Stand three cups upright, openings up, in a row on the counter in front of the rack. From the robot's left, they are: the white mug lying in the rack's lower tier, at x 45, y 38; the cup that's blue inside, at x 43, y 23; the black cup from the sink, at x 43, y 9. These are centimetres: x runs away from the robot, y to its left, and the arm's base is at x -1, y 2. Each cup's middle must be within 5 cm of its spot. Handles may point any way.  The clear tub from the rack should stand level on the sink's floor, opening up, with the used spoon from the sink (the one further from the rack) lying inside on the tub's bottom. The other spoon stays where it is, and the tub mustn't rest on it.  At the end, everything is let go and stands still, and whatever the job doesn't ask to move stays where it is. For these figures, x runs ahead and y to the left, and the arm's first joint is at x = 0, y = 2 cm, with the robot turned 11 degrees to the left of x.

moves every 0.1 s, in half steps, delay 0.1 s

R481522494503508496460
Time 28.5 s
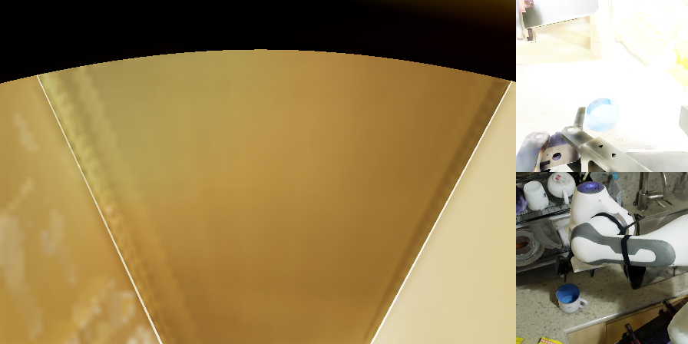C540 R523757401503598482490483402087e623669471

R461544488508516494460
R442564482511522490460
R445556483510518493470
R437558475512518492480
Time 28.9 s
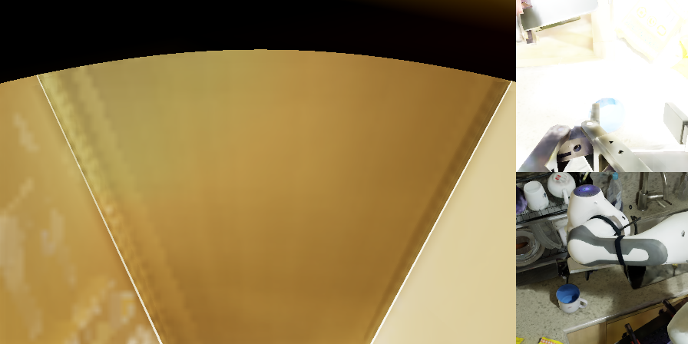C540 R520762401505599484484485402059e619668469

R430558472512522492490
R423562466513526491500
R437548471510520493500
R434554470510520493500
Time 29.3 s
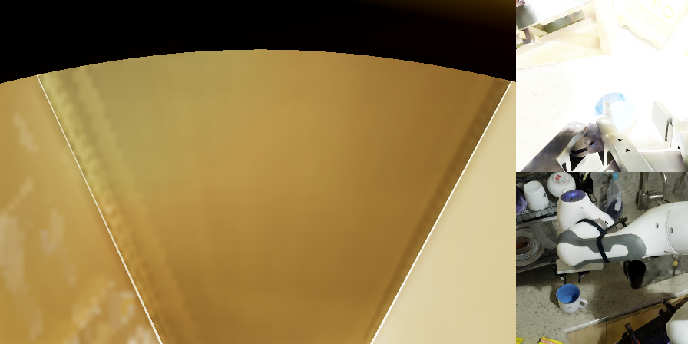C540 R513771399507599489473492404043e606665463

R430558470511524495500
R424566468512526497500
R439552470509522496500
R438556468510522497500
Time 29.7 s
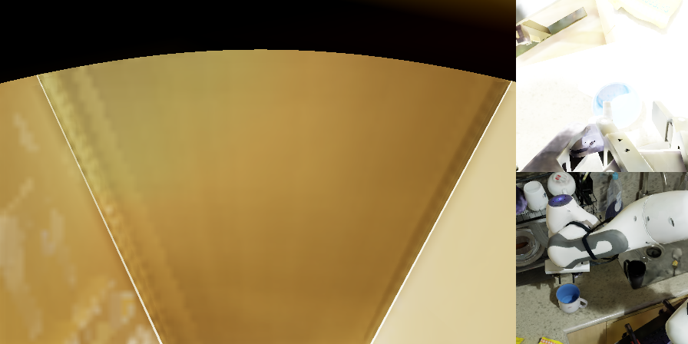C540 R505780396508600494463498407043e593665459

R433560468511526499500
R428568466513530498500
R441556471508524498500
R439560470509524500500
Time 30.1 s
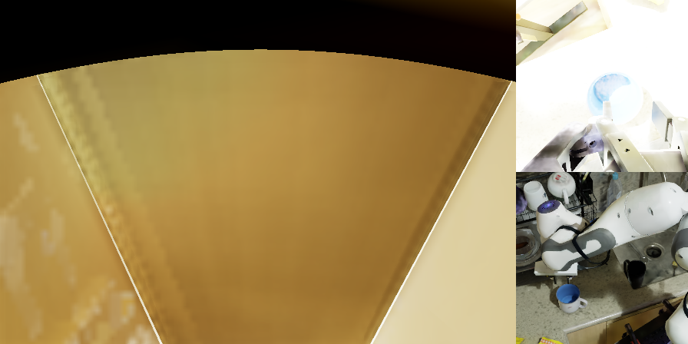C540 R498789394508600499452503412043e580667456

R439558470510524502500
R439558470512526501500
R445554469509524500500
R459538471504516500500
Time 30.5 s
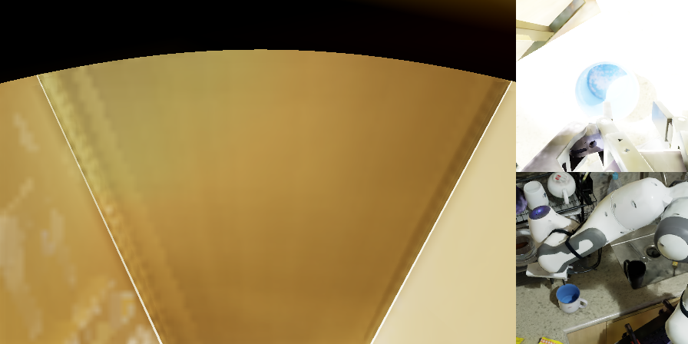C540 R492797393508600504442508419043e568671454

R469534477505512502500
R474530484504510503500
R479528488504508503500
R481526489504508503500
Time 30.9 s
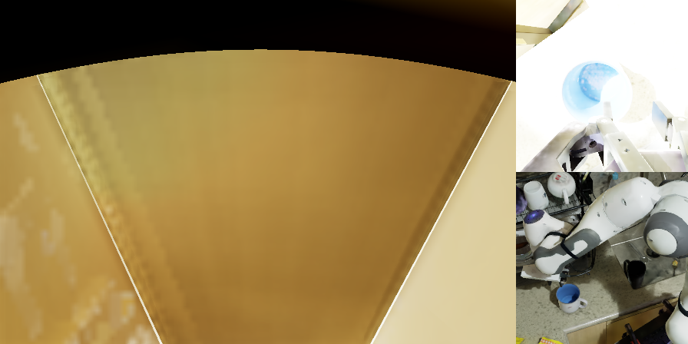C540 R489803391509599506438510423043e561674453

R481524489504506503500
R481522489504506503500
R481520489504506503500
R482520491504506503500
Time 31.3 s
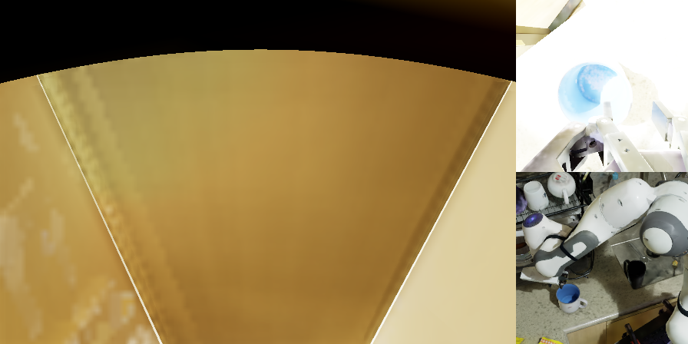C540 R489806391509599507436511424043e559675452

R482516491502506504500
R482510491
R482506491
R485502492
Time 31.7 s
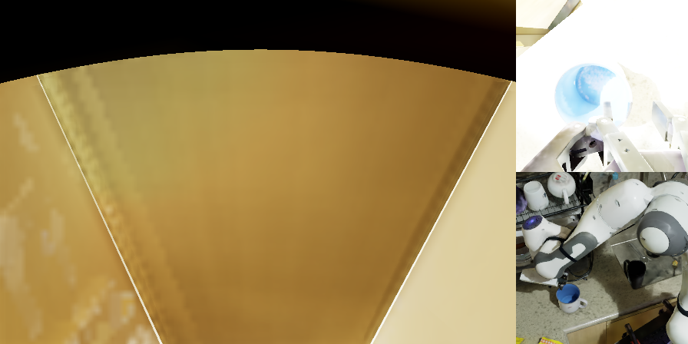C540 R488808391509599508434512426043e558676451

R485502492
R485502492
R488502493
R492502493
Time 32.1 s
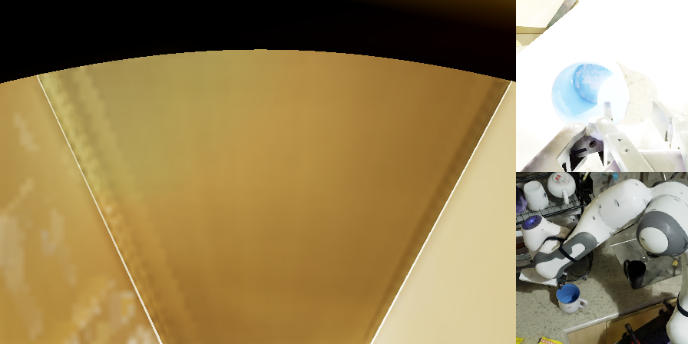C540 R487808390508599508433511426043e557677451

R496502495
hold
hold
hold
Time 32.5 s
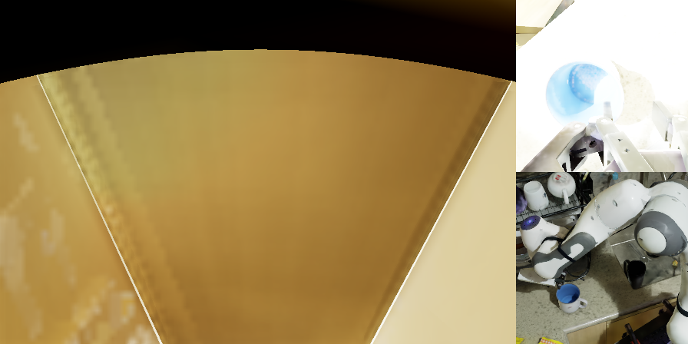C540 R486809389508599508433511426043e556677450

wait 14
R502520508
R502540513
R503542512
R503552512502500499500
R504552507
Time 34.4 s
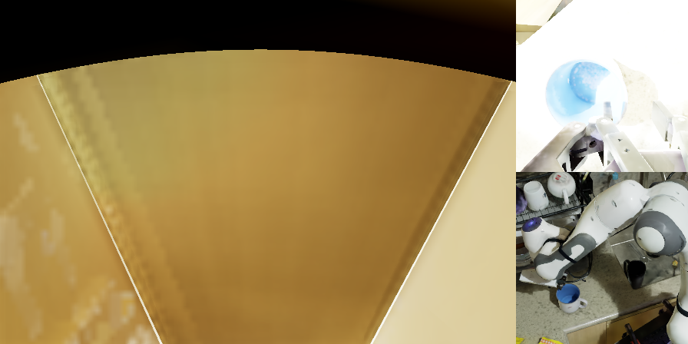C540 R486812391508599509434511426043e555678450

R504550503
R503538501
R503534501
R503530501
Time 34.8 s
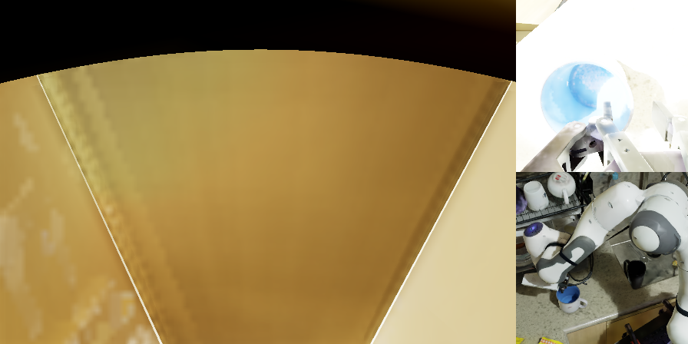C540 R487817392508599509434512426043e552680449

R503530501
R503530501
R503530501
R503530501
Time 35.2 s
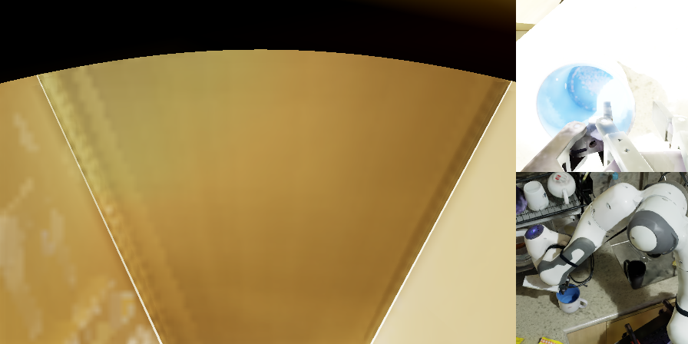C540 R487820392508599509434512426043e551681449

R503524501
R502518499
R502514499
R502510499
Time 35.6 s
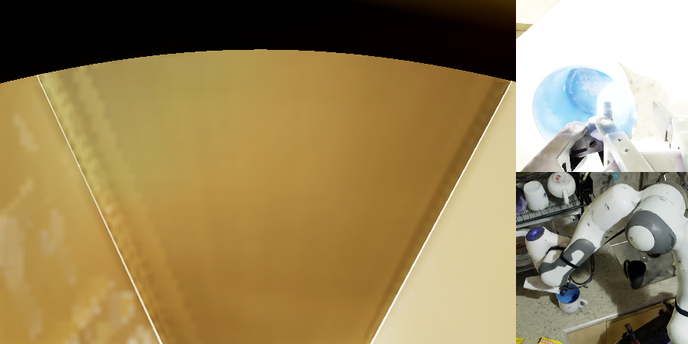C540 R487822392508599509434512426043e550682448

R502510499
R502510499
R502510499
R502508499
R500504500
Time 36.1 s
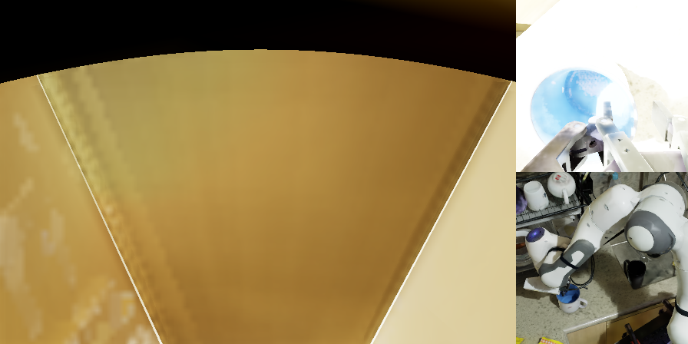C540 R487823392508599509433512426043e550682448

hold
hold
hold
R500498500500498500460
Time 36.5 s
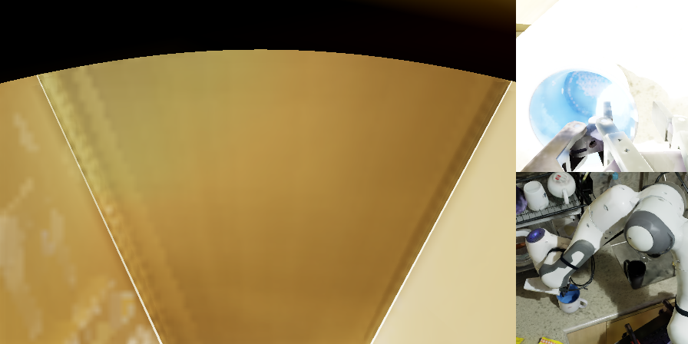C540 R487823392508599509433512426043e550682448

R500498500500498500460
R500498500500500500460
R500498500498500501469
R500498500498500501479
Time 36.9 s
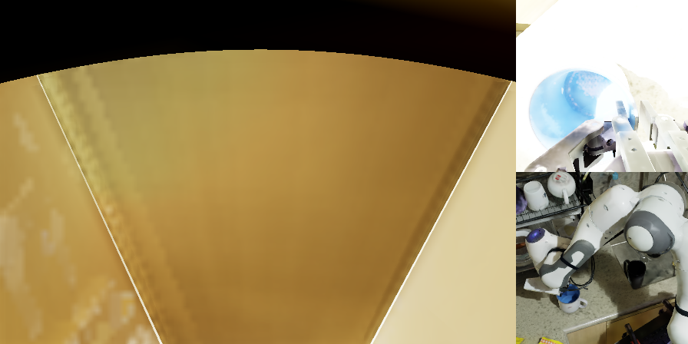C540 R487823392508599509433512426015e550682448

R501498502500500500490
R501498502500500500493
R501498502500500500493
R501498502500500500493
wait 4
R501468506500504500493
R498436510500510500493
R484430537499524498493
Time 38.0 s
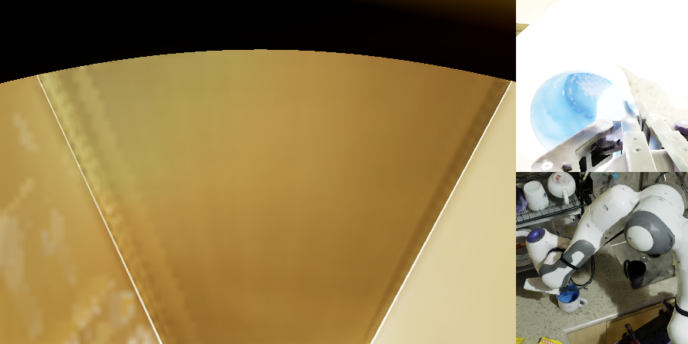C540 R487823392507599509433511427006e550682448

R474432561501536497493
R478448564501534497493
R477468576503538496493
R478480578502544495493
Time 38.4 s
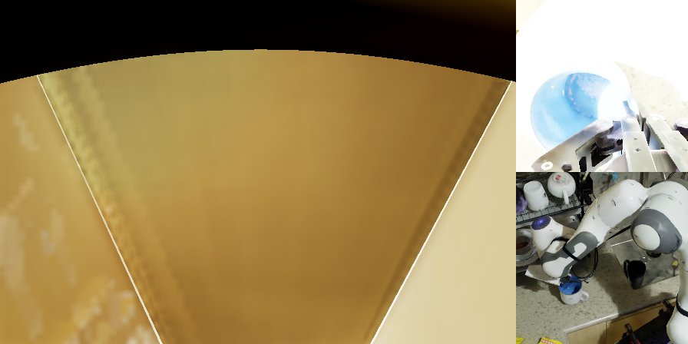C540 R482816398507600507423510436006e553679451

R488486557502536495493
R484490559500536496493
R483492557500536496493
R483492555500534496493
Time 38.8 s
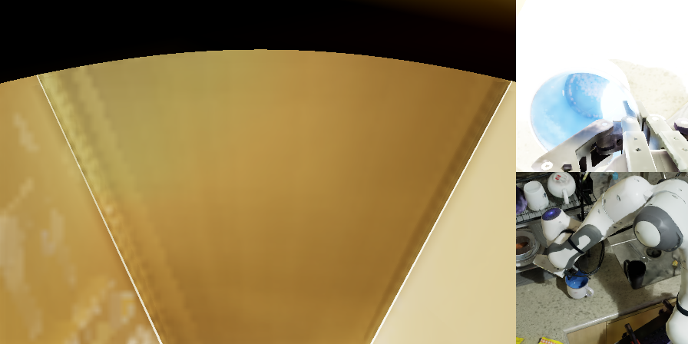C540 R478816409509599506413511451006e553678454

R488490539501526497493
R492502524499520498493
R499510512498518496493
R500518504496516497493
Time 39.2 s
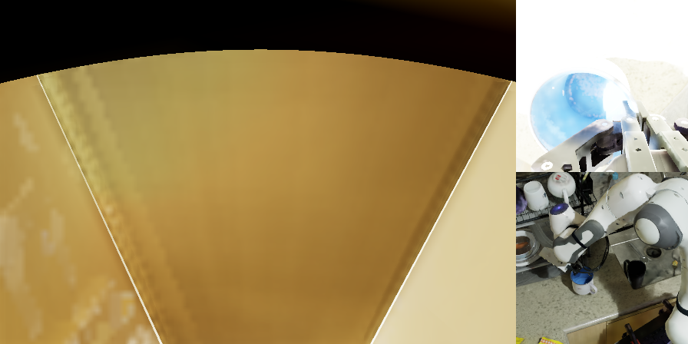C540 R475817416510599506408511462006e553678456

R496522502497514499493
R493520499497512499493
R494520496497508499493
R495520494497506499493
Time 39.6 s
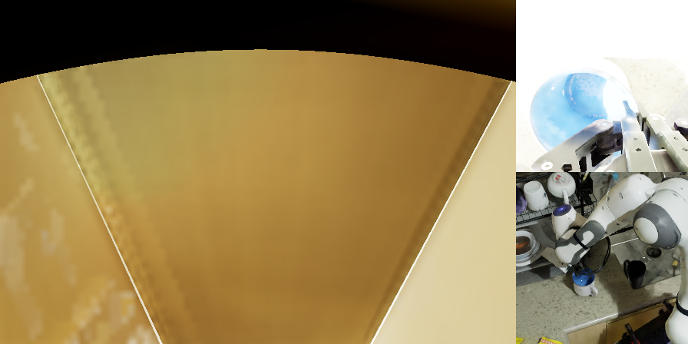C540 R476819418510599505406511467006e552679456

R494520492
R494522492
R494518492
R495512494
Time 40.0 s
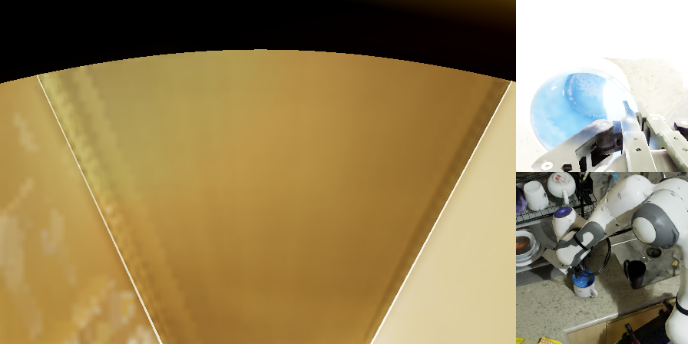C540 R476822418510599504406511468006e550680456

R493506495
R492502493
R492502493
R492502493
R494502492
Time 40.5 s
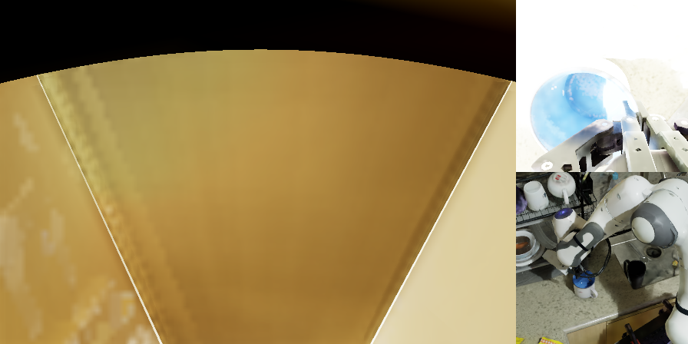C540 R476823418510599504406511469006e549681455

R494500492
R494500492
R495500494
R497500495
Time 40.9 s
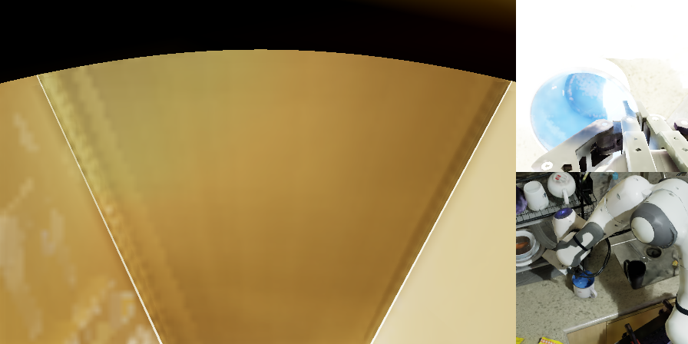C540 R475823417510599504406511469006e549681455

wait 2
R504500498
R504500498
R504500500
R504500500
R504500500
hold
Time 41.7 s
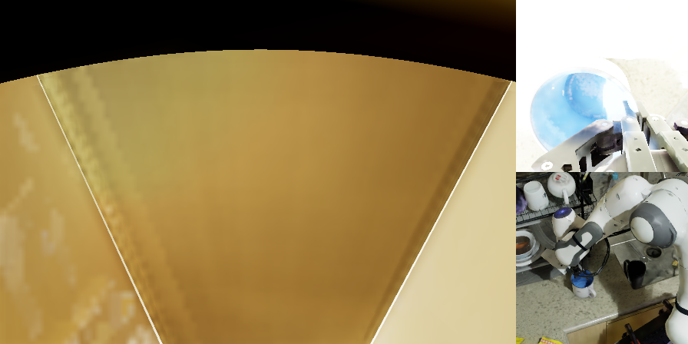C540 R475823417510599503405511469006e549681455

hold
hold
hold
hold
R499500503500500500517
